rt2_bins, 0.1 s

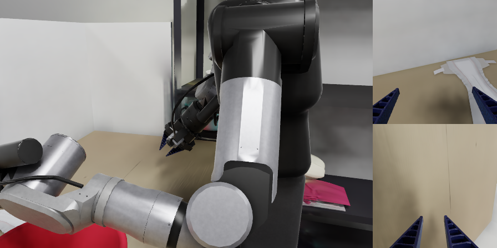R 313 -248 105, 64 -4 -76, 76 -8 64, 31. L 539 324 230, 93 -25 -26, -26 -97 -2, 103. Camera -19 725 520, 24 -93 -29, -97 -25 0

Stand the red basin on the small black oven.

0 128 131 128 129 129 130 175 128 128 128 128 128 128 0
